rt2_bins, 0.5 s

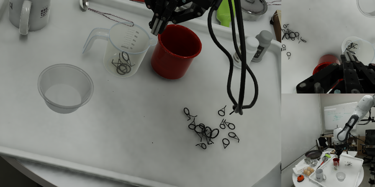R 513 90 169, -5 1 -100, 34 94 0, 1. Camera -93 177 705, 64 -11 -76, 14 -95 26

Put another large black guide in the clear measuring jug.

0 139 147 92 130 133 109 255
